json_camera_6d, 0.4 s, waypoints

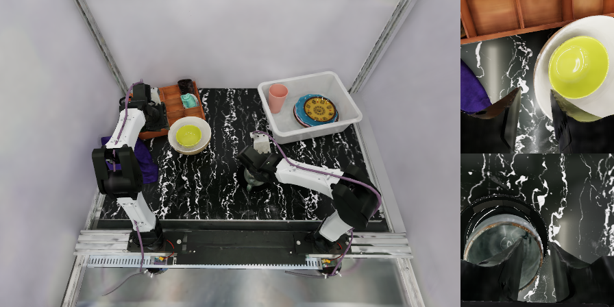R 139 49 991, 16 -25 95, 97 -15 -20, 31. L -274 -109 1033, 11 -3 99, 98 -18 -11, 32. Camera 975, -1 -51 -86
{"right": {"position": [0.139, 0.049, 0.991], "rotation": [-0.196, -0.956, -0.219, 0.967, -0.152, -0.203], "gripper": 0.031}, "left": {"position": [-0.274, -0.109, 1.033], "rotation": [-0.185, -0.983, -0.009, 0.976, -0.183, -0.115], "gripper": 0.032}}

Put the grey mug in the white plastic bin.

{"right": {"position": [0.145, 0.060, 1.003], "rotation": [-0.222, -0.959, -0.174, 0.959, -0.183, -0.216], "gripper": 0.000}, "left": {"position": [-0.273, -0.110, 1.033], "rotation": [-0.185, -0.983, -0.009, 0.976, -0.183, -0.115], "gripper": 0.032}}
